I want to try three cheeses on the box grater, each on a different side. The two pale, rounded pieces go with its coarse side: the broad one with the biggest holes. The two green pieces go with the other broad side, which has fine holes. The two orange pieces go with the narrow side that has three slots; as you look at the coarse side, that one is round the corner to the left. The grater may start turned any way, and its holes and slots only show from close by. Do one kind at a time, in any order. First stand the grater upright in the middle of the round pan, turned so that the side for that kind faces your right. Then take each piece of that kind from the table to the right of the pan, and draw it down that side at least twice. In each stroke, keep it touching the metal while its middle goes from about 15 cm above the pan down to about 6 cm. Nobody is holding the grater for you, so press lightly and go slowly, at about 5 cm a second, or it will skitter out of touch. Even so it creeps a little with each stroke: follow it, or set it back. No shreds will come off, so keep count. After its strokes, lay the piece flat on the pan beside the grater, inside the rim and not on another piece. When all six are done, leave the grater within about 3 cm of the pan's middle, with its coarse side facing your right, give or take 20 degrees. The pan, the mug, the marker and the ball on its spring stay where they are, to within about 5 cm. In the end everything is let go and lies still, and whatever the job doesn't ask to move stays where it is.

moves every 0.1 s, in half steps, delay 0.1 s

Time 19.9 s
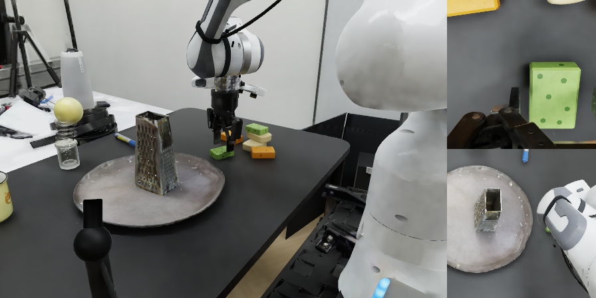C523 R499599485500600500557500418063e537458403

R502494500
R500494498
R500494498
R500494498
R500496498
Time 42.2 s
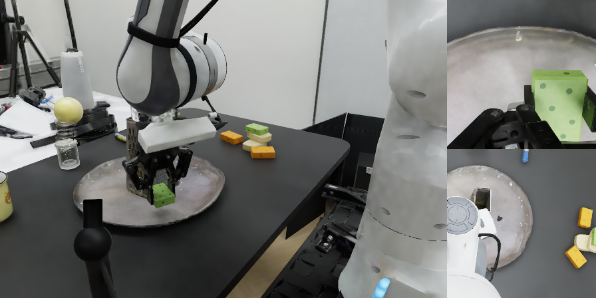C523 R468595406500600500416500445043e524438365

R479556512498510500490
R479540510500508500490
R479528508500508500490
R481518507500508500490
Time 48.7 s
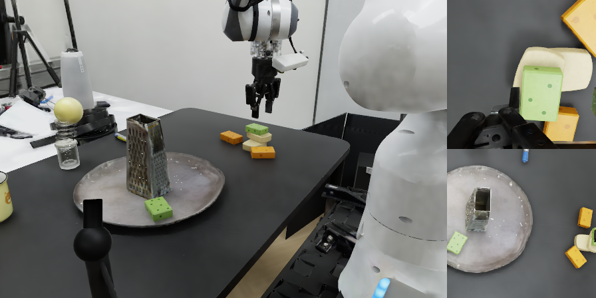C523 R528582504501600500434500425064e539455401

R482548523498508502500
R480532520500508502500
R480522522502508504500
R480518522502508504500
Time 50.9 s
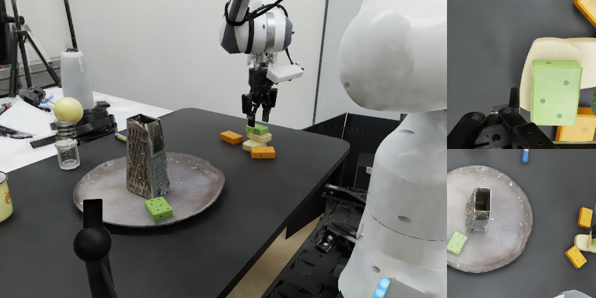C523 R525588507500600499431499427064e538461406

R500498496
R500500496
R500500496
R502502496
R502508498
R502516500
R502522502502500500500
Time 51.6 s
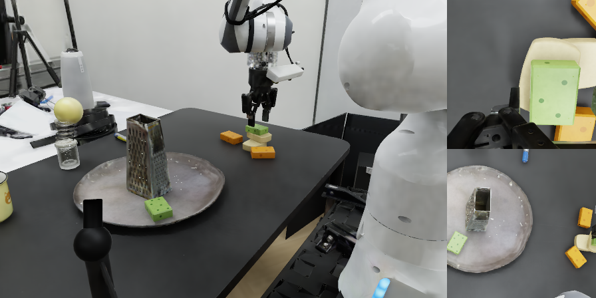C523 R525588507500600498431499427064e538461406

R500528506
R501534510
R501536514504502500500
R501532514
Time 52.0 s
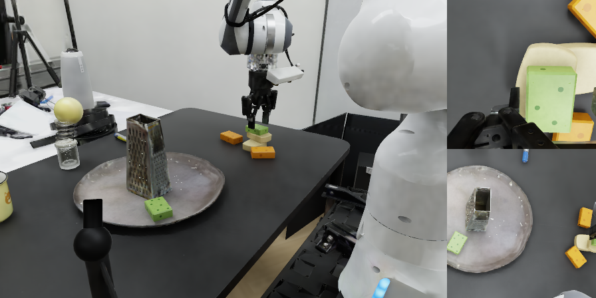C523 R525590505500600497431498427064e537461406

R501526512
R501518510506502500500
R501512510506502500500
R501510510
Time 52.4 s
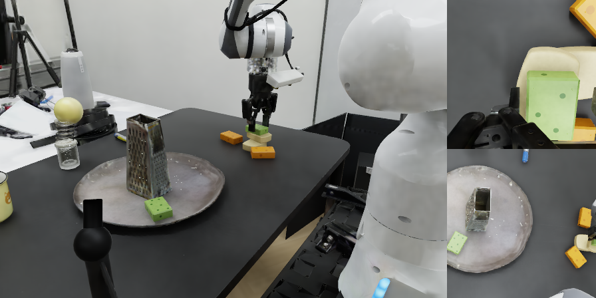C523 R526592505501600498431499427064e537462407

R499508510
R499508510
R499508510
R499508508
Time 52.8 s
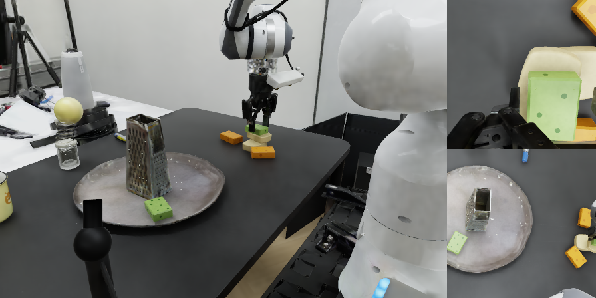C523 R526592506501600499431500427064e537462407

R500508506
R500506504502502500460
R500506504500500500460
R500504502500500500460
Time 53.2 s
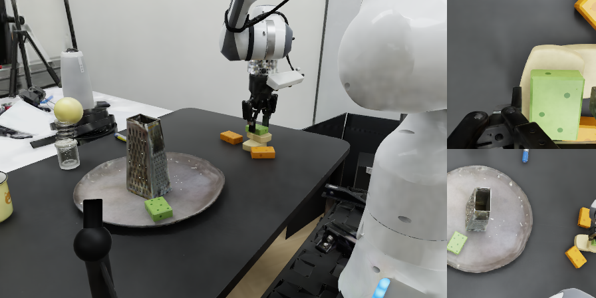C523 R526593506500600500431500428051e537462407

R500504502500500500460
R500502504500500500460
R500500504500500500460
R500500504500500500460
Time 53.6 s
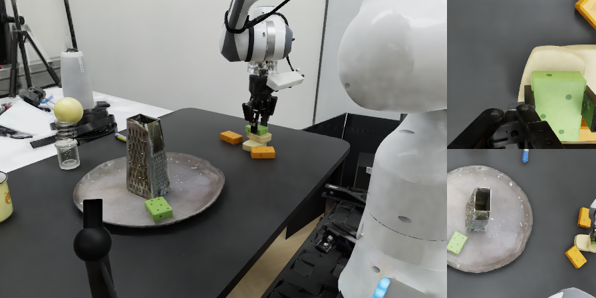C523 R526593506500600500431500428042e537462407

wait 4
R500486500
R500470498
R500454496498496500490
R501438492498490502490
R493414483496468502490
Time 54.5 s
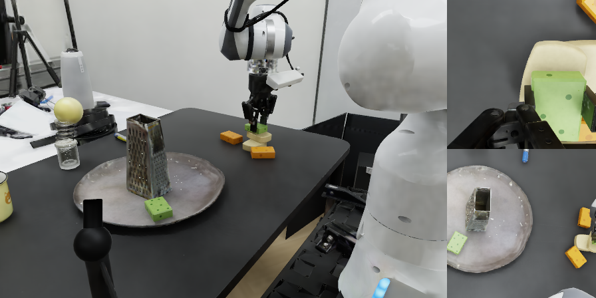C523 R525591507500600501431500428042e538461406

R486396475494444502490
R464396451492424503490
R447406432492412503490
R427426406492406503490
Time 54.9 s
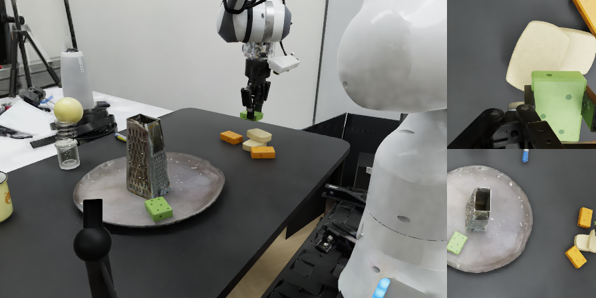C523 R519578505497600499455497411042e539456402

R417446387492404503490
R412458372494404504490
R414460369494402505490
R418460367496402506490
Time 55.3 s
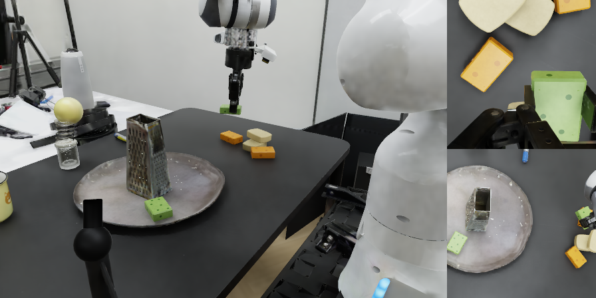C523 R501573492493600494499494400042e539450396

R422458369498402506490
R424456371498402506490
R424458371500402506490
R426460374499402508490
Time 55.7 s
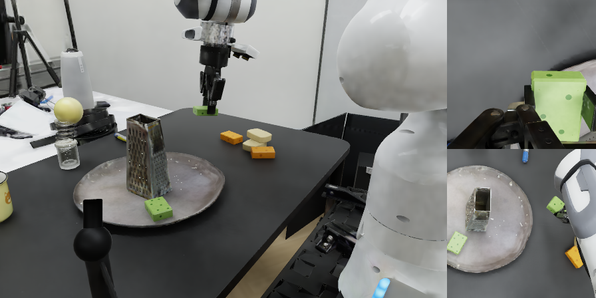C523 R484569477490599489545495411042e538446391

R426462376501402508490
R439468385501414508490
R451474392502428506490
R468480401502452502490
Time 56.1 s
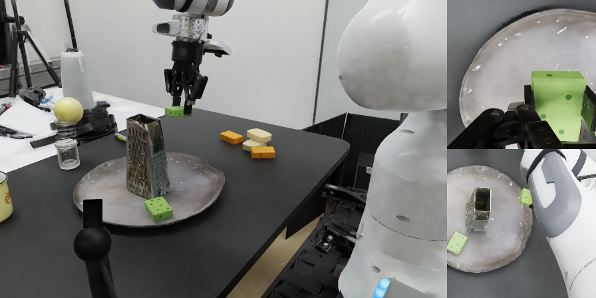C523 R469565462489598486578500437042e537443386

R477486408500470498490
R489490419500482496490
R494490429502488496490
R506492450502492498490
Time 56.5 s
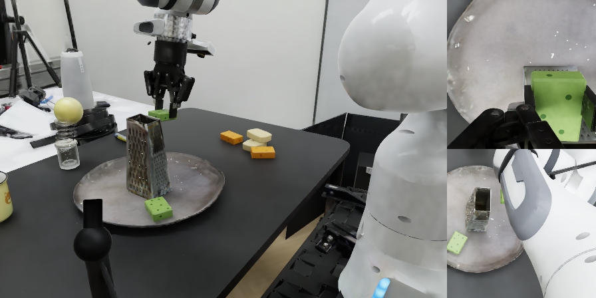C523 R462564452490598484584500446042e536441383

R513492465
R518492477
R518492479
R518492481
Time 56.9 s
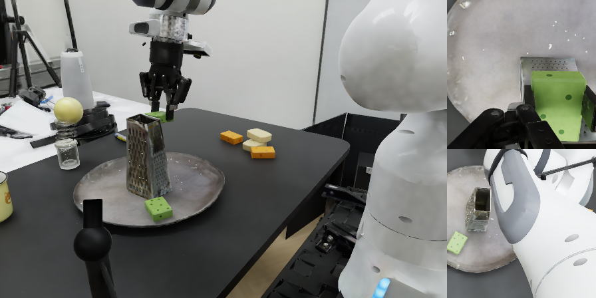C523 R462564450490598484585500447042e536440381

R518492481
R515490483
R511492489
R507494493
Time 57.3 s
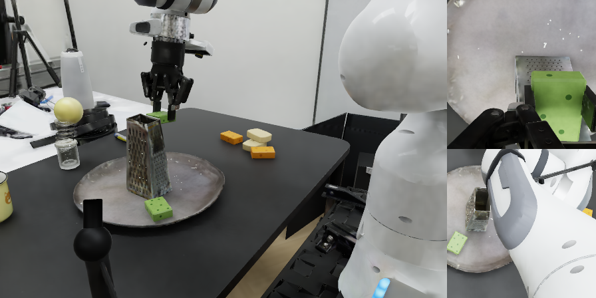C523 R464563448491598485585500447042e537439379

hold
hold
R498504504
R498504504
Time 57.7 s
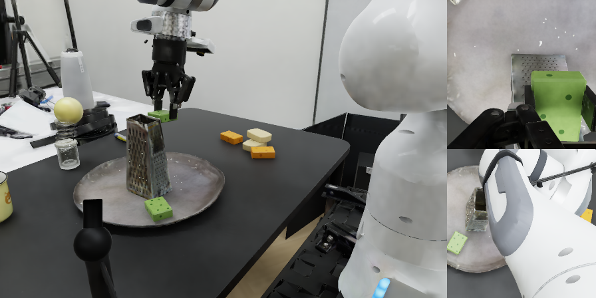C523 R464563447491598485585500448042e537438378

R496504504
R496504504
R496504504
R496504504
R496504504
R496504504
R496502504
R496502504
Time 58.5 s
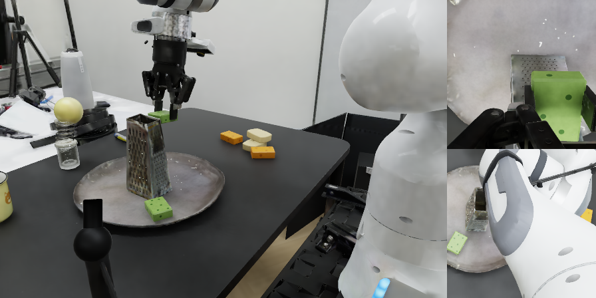C523 R465563447491598485585500448042e537438378

R496500504
R496498504
R498498504
hold
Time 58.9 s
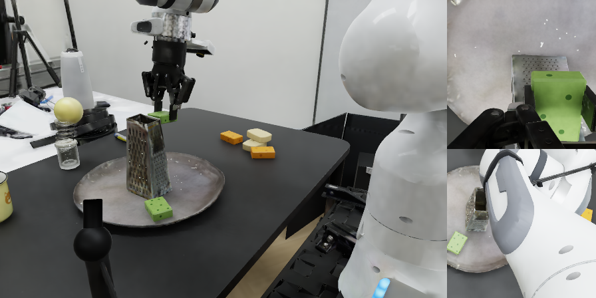C523 R464563447491598485585500448042e537439378

hold
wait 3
R500504494
R497510488500502498490
R495514484
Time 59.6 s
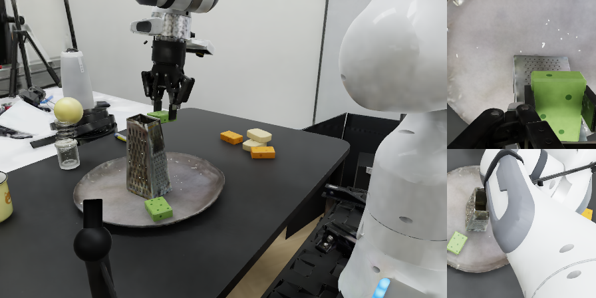C523 R464563447491598485585500448042e537439379

R496518480
R497514486
R501510490502506500490
R503506492502506500490
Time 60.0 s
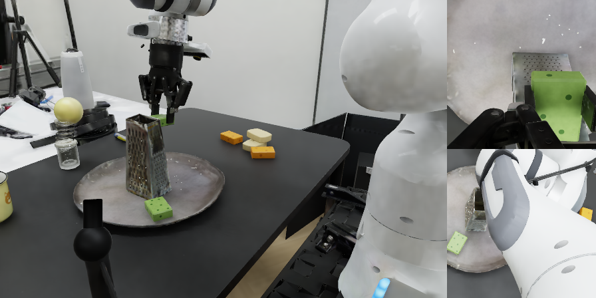C523 R463565446491598484586500449042e536439379

R505504492502506500490
R505504492502506498490
R505504492502506498490
R504512494
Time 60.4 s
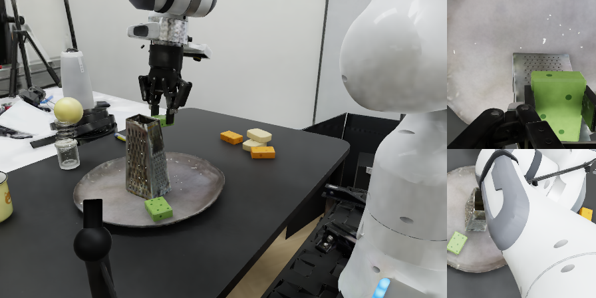C523 R463566446491598484585500448042e536440379

R502520494
R502526496
R500532500
R498536502
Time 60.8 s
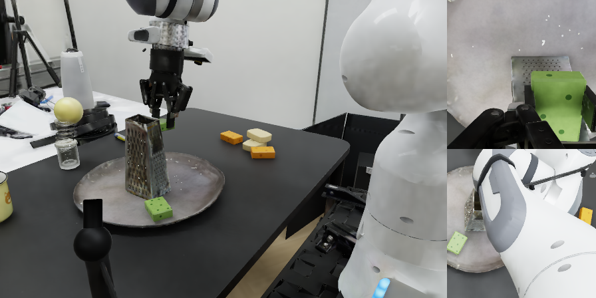C523 R463568445491598485585500447042e536440380

R498538504
R498538504
R498536506
R498536506
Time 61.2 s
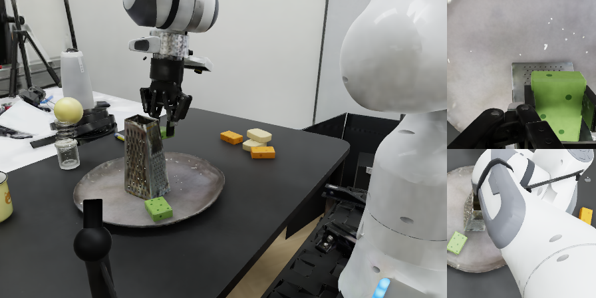C523 R462574445490598485584500446042e534442382

R498536506
R497536508
R499536508
R499536510
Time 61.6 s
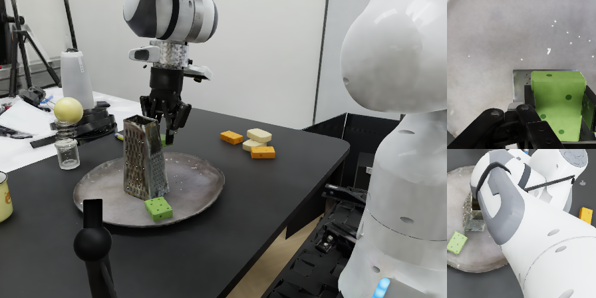C523 R462579445490598484584500446042e533444385

R499536512
R499536512
R499536514
R497536514
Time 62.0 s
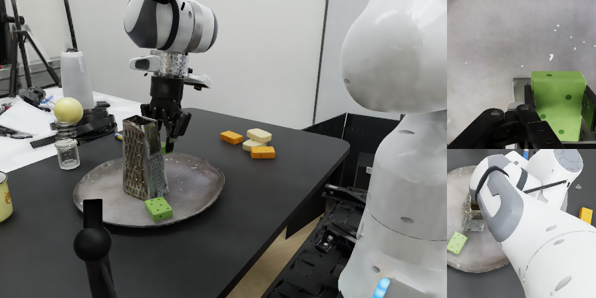C523 R462584445490598484584500445042e532446387

R497536516
R495536516
R495536518
R500528526
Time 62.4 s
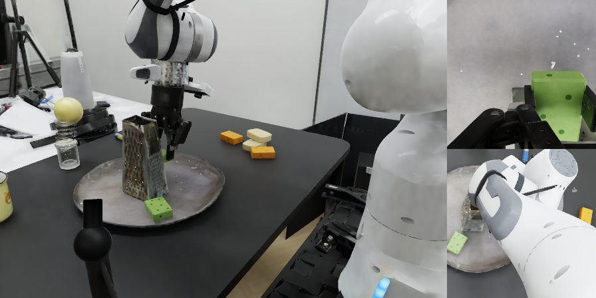C523 R462589445490598484584500445042e531448389

R507520537
R514484527
R519452514
R514412503
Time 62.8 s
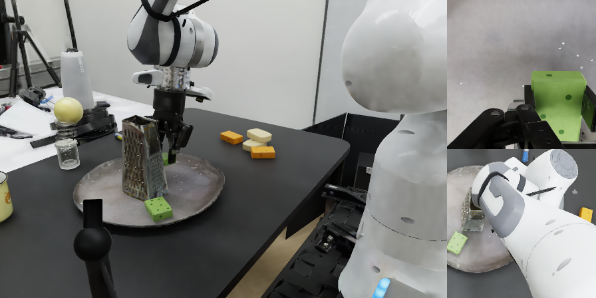C523 R462590447490598485583500444042e531448390

R512378497500494498490
R513362491
R511360487
R508390481
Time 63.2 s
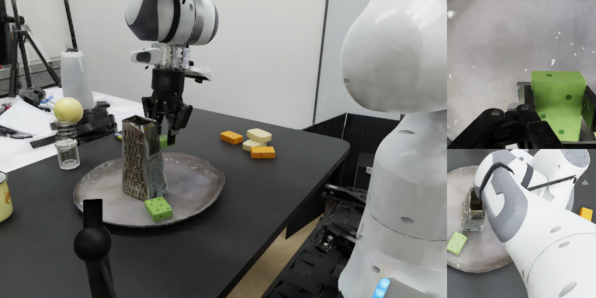C523 R462574448490599486584501446042e534443384

R506422478
R508456481
R509480483
R511492487
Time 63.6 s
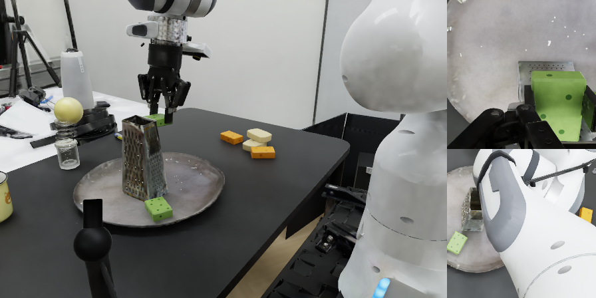C523 R462565447490599487585501447042e536439379

R511494487
R511492489
R509490493
R506490495
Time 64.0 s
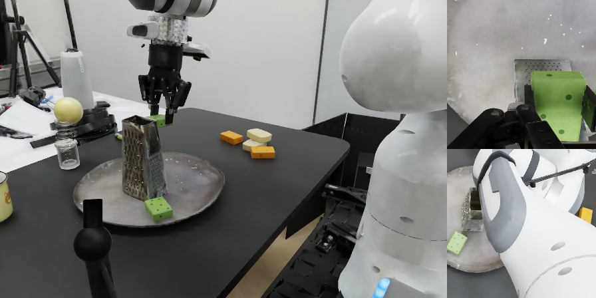C523 R463565446491598485585500447042e536439378

R504492496
R502496498
hold
hold
